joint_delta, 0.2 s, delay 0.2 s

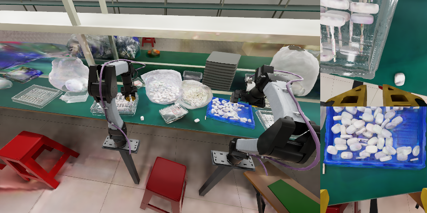R joints -9 59 63 -65 -1 -1, 238 -347 208, 47 -7 -88, -14 -99 0, 92. L joints 2 91 72 -72 1 -16, 267 319 115, -4 -1 -100, 32 -95 0, 12. Camera -344 25 692, 70 11 -70, 15 -99 0

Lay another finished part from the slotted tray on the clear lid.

R500500500500500500501 L603504493530493664499
